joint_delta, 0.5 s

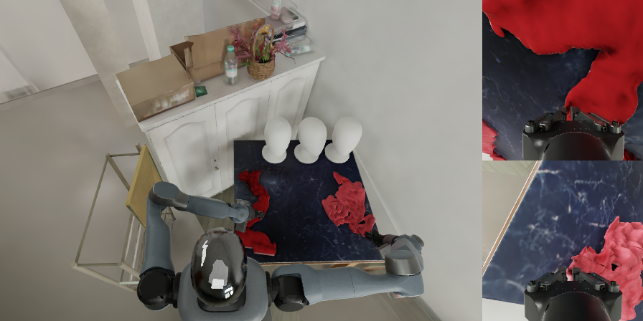R joints -73 -12 -20 64 -25 39 20, 300 -727 45, 45 11 -89, 77 45 45, 10. L joints 156 80 -93 -95 44 -2 37, 430 -197 26, 30 -49 -82, 45 83 -33, 9. Camera -109 -36 1384, 55 -3 -83, -2 -100 2

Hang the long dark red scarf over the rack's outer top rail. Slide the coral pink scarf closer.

R500500500500500500500490 L408447437427415443545491
